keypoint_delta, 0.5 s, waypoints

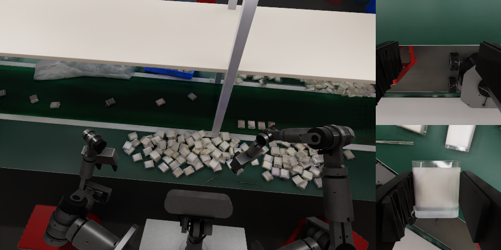R 268 1064 455, -13 99 2, 84 10 54, 39. L -388 1078 462, -2 100 -4, 100 1 -10, 72. Camera 1179, 1 83 56, 100 -2 0

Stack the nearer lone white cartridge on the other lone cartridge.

R617539521519503569527492520 L500500500
